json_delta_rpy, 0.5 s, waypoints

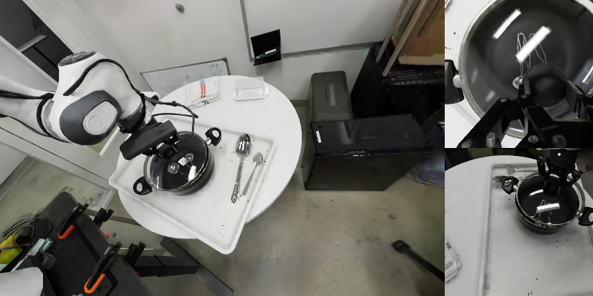R 492 -32 173, 0 2 -100, -86 50 1, 46. Camera 391 -463 604, 35 49 -80, 52 -81 -26

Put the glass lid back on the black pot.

{"arm": {"position": {"x": 6.4, "y": -0.5, "z": -19.2}, "rotation": {"roll": -0.3, "pitch": 0.0, "yaw": -0.6}, "grip": 0.06}}
